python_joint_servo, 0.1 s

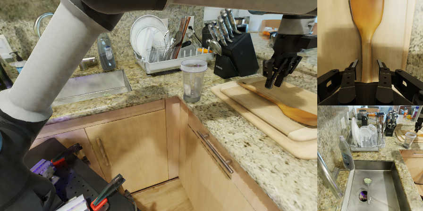R joints -221 -43 51 -97 -90 85, 687 -423 261, -1 0 -100, -81 59 1, 33. Camera 64 -405 509, 66 52 -54, 59 -81 -6
arm.servo_j([-3.860, -0.755, 0.884, -1.687, -1.572, 1.484])
arm.gripper.move(0.033)

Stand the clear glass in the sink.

arm.servo_j([-3.859, -0.763, 0.877, -1.683, -1.572, 1.484])
